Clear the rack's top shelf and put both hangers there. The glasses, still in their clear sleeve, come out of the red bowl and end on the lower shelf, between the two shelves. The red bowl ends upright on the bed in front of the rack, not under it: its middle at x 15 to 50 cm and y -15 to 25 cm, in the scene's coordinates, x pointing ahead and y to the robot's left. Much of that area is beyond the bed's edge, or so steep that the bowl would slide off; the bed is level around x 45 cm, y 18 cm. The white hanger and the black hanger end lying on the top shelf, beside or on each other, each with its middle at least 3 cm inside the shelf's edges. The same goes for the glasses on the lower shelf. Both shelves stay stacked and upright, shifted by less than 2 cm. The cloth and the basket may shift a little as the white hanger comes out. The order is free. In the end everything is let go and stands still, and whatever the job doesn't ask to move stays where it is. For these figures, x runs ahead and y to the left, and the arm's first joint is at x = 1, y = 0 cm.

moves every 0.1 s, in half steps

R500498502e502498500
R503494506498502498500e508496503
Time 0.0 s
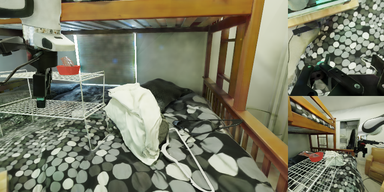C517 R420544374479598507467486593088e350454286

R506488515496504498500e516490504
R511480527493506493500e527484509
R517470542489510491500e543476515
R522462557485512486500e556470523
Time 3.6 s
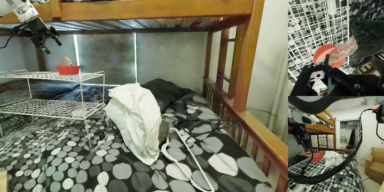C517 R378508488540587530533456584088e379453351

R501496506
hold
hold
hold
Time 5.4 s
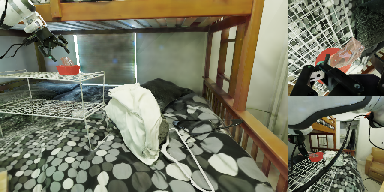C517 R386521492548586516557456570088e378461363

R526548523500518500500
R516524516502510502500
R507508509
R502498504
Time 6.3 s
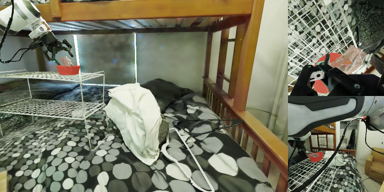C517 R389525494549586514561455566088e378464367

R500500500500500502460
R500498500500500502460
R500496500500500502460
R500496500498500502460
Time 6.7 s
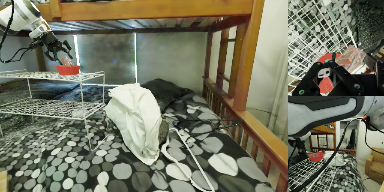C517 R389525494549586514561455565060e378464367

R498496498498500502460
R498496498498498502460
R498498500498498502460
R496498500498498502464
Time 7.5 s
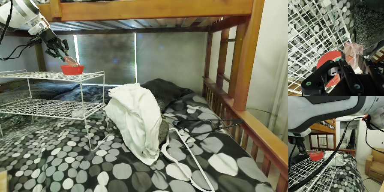C517 R387519495547586518554455571029e378462364

R458410449498428502490
R462410427498428500490
R471428422498438500490
R478448425498448500490
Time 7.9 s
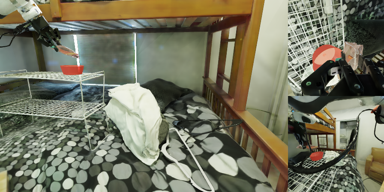C517 R381505490539586532531455584029e379453352

R489476442498464500490
R495498459498476500490
R495510473500484500490
R496514483500488502490
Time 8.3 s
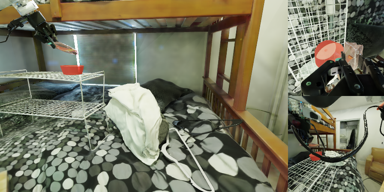C517 R381502486537586535523455587029e380450345

R495512487500490502490
R495506487500490502490
R497502488500492500490
R497500490
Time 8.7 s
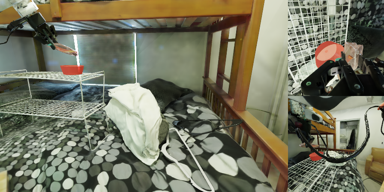C517 R380503485535587536520456587029e380449343

R497500492
R498500496
hold
R502502504
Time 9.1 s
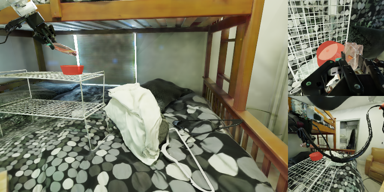C517 R380503484535586536519456588029e380448341

R501502506
R499500506
R499500506
R499500506
R499500506
R499500506
R499500506
R500502484498496500490
R500502462498492500490
R502504414494482497490
R505504368493476495490
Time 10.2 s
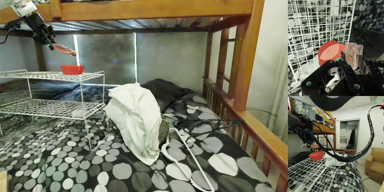C517 R380504481533587536515457589029e380447337

R511502322491468495490
R512502292491464493490
R516506276491462493490
R519512271491462493490
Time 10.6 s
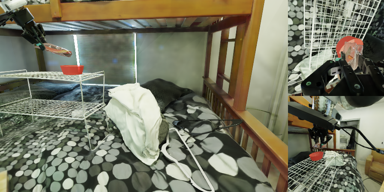C517 R380504457530588536498463593029e381443315

R516528272491458493490
R511542280489454495490
R503578299487446494490
R495608318487442494490
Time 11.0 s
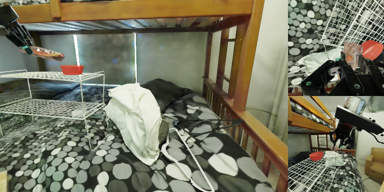C517 R381509429526590536475471592029e385446288

R487644355485438494490
R481668387485436494490
R477682421485438494490
R476688443485438492490
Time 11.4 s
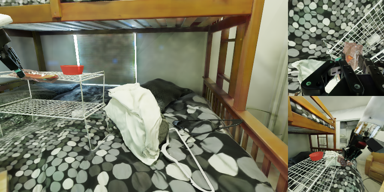C517 R378532414518592534447480583029e391451277

R482686478492444485490
R487684509498448480490
R494664548509462473490
R503648575514472469490
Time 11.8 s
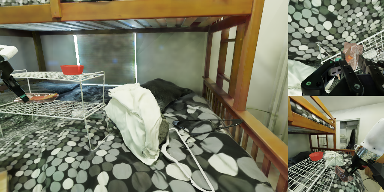C517 R377555415519589541427485567029e389447286

R509622596518486470490
R504608605517492476490
R504586625516496484490
R506570644516498488490
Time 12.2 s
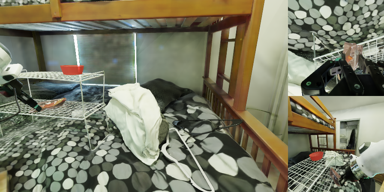C517 R380569427530581550421491561029e379443311

R508554654515500494490
R514546655513502493490
R516542637511502493490
R514540618511502493490
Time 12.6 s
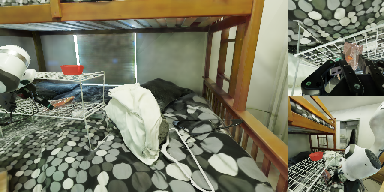C517 R382574446532578554421490560029e383445333

R510540588509502495490
R507540563506502497490
R505528541506502497490
R503516527504502496490
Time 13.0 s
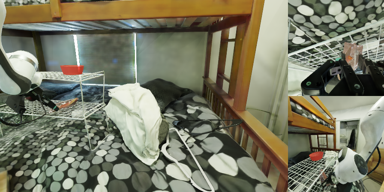C517 R383580454532577555421490560029e386449343

R504504517506502497490
R503502510504502496490
R503500506504502496490
R503500506504502496490
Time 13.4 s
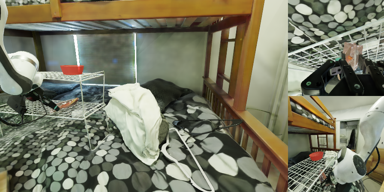C517 R383580455533576556421490560029e386450345

R503500506
R502500504
hold
hold
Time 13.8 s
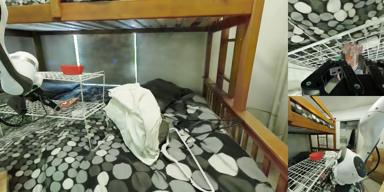C517 R384580456534575556421490561029e386450345

hold
hold
R500500500500500500540
R500500500500500500540
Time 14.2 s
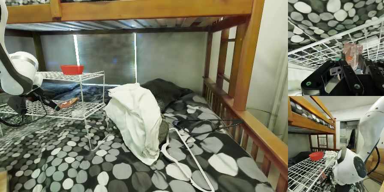C517 R384580456534575557421490561033e386450345

R500500500500500500540
R500500500500500500532
R492486483500500500523
R486472468500500500514
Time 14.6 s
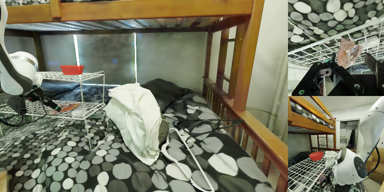C517 R383580456534575557421490561068e386449344

R477450439498500500505
R470430412
R475414382490500503500
R486404363481500506500
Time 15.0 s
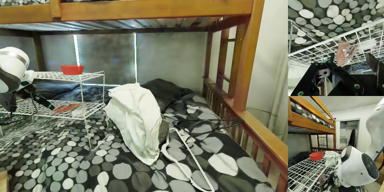C517 R378574448533577554422490562070e383446335

R503408355475500509500
R515412357471500511500
R525404352466502518500
R534394349459504523500
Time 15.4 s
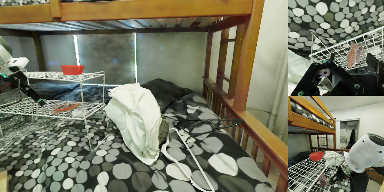C517 R380563431531587538426497567070e380443312

R539366370458512529500
R538342394462518534500
R539326444472526537500
R542320487476532537500
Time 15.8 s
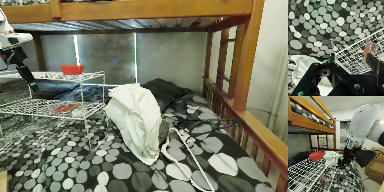C517 R387541417523596517437501577070e386445292

R546336542481534540500
R549356582485536541500
R549400631491532539500
R551436665498530536500
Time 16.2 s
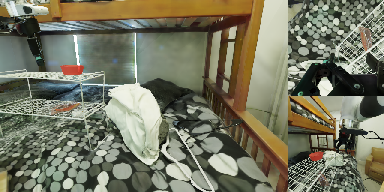C517 R395519425508599511454494589070e388444298

R551472687502524532500
R550492693505520529500
R546498678507516525500
R543496666510512521500
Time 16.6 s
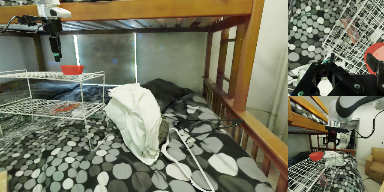C517 R401518448496599511467488594070e388443320

R537492635512508518500
R532486610512506516500
R524484575511502511500
R517482548509500509500
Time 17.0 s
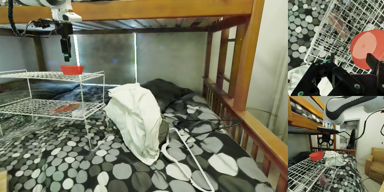C517 R405519462492599514473485595070e387446334

R511482529509496507500
R508482519507496507500
R509484513507496507500
R509484513507496507500
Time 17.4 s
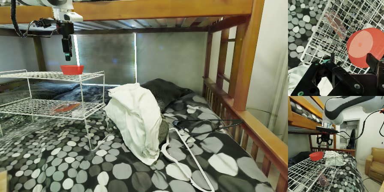C517 R405518464491598515473483595070e387446335

R509488509505496505500
R507494507
R502498504
R498502504
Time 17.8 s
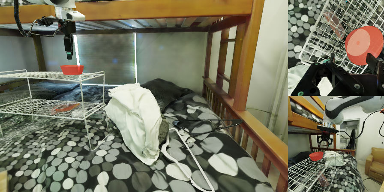C517 R406516464489598517472481594070e388446335

R498502504
hold
hold
hold
hold
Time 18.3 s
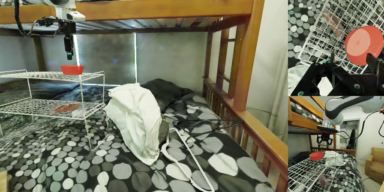C517 R406517465489598517472481594070e388446336

R494524503500500500470
R491548507500500500470
R487570511500500500474
R485588510500500500484
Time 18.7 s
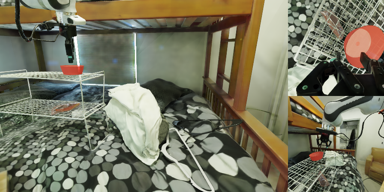C517 R406522467490598517472481594043e388447338

R485582506500500500493
R488572501
R491544495
R493522491
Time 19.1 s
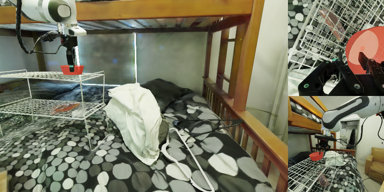C517 R405532469490598517472481594040e387448341

R493508489
R493502489
R493500489
R493500489
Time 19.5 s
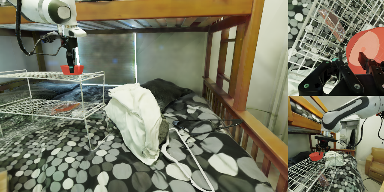C517 R404533469490598517472481594040e387448341

R495498489
R497496492
R499496494
hold
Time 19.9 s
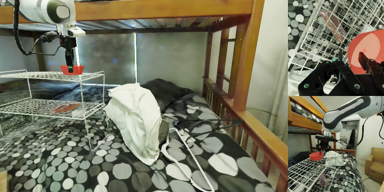C517 R404533467489598517472480594040e387448339

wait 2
R502502502
R502502504
R502502504
R502502504
R502502504
R502502502
R502502502
R502502502500500500460
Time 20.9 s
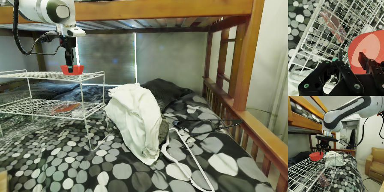C517 R404532467489598517472480594038e387447339

R502502502500500500460
R502500502500500500464
R502500502500500500473
R502500502500500500483
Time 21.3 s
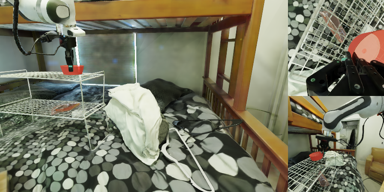C517 R404532467489598517472480594006e387447339

R502500502500500500493
R502478502498500500495
R502456502498500500495
R499432488498500500495
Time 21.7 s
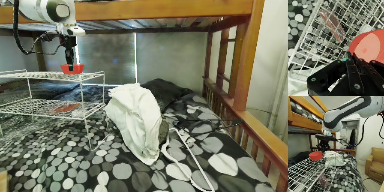C517 R404531468489598518472480594005e387447339

R496416469
R492422451
R491434437
R495456443
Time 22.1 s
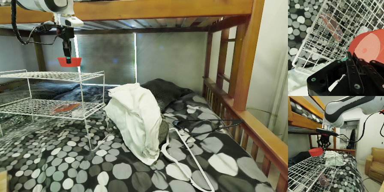C517 R403521465488597519470478593005e387446335

R497476453496504498495
R498490464494504497495
R499498470494504497495
R499498474495504495495
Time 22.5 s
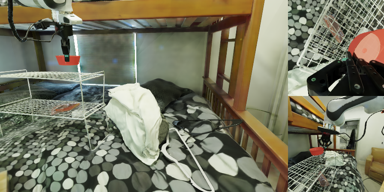C517 R402520463488597519470478593005e387445332

R501496476495504495495
R499494478496504498495
R498492484
R499494490
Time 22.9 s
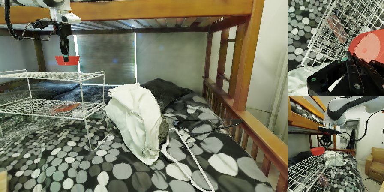C517 R402519460489598517471480594005e387445331

R501498494
hold
hold
R500502504
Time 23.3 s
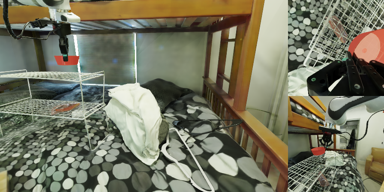C517 R402519459489598517472481594005e388445330

R499502506
R499500506
R499500506
R499500506
R501500506
R501500506
R516500488500498500495
R528498469500494500495
R556498430502486498495
R581496393502478498495
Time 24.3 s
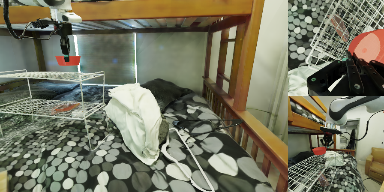C517 R406519457490598517470481593005e388444327

R601492355504470498495
R606488333504466500495
R605488321506464501495
R599490320506462501495
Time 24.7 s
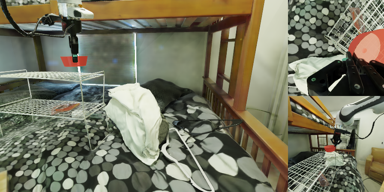C517 R424518436490598516458481589005e391443313

R595498324506460501495
R592502327506460501495
R591528343506458501495
R587550359508456499495
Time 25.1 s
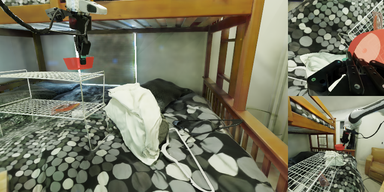C517 R440519413488598515443481580005e392444297

R571596395508454499495
R557630428506454499495
R539662472508456497495
R528680503506460497495
